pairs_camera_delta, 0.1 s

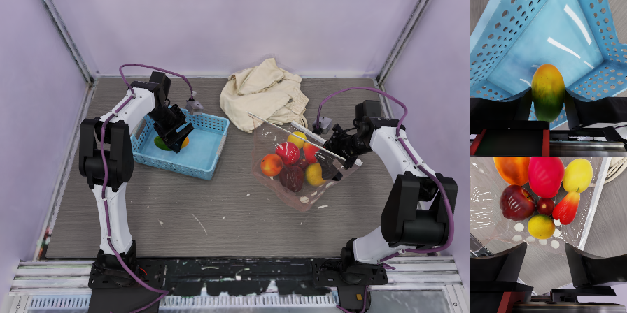R 289 24 967, -44 23 87, 57 -68 46, 88. L -203 -49 1060, 33 41 85, 53 67 -52, 66. Camera 943, 0 -52 -86

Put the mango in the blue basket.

R: position x=-2 y=+9 z=-4 rotation rx=-0.6 ry=-0.2 rz=-0.8 grip=+1 | L: position x=-4 y=+8 z=+0 rotation rx=-0.3 ry=-0.7 rz=+0.5 grip=-21
